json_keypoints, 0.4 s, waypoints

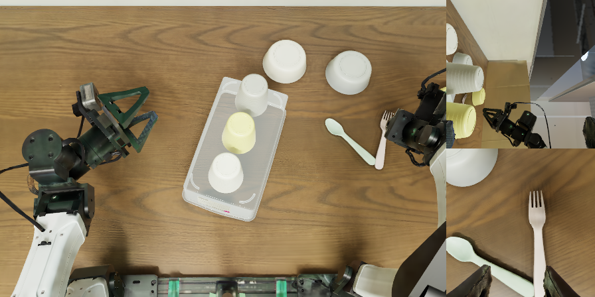R 345 -380 123, 51 -3 -86, -33 -93 -16, 38. L 322 146 280, 67 -74 -1, 2 0 100, 92. Camera 35 16 889, 32 -1 -95, 0 -100 1
{"right": {"points": [284.0, -376.3, 225.8, 354.7, -353.3, 127.3, 335.4, -406.8, 117.9]}, "left": {"points": [241.2, 235.4, 281.5, 322.9, 146.4, 336.0, 320.5, 146.4, 223.7]}}

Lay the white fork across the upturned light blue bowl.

{"right": {"points": [267.0, -372.9, 194.6, 327.8, -360.4, 88.1, 311.0, -414.2, 87.2]}, "left": {"points": [241.3, 235.3, 281.9, 323.1, 146.3, 336.5, 320.6, 146.4, 223.6]}}
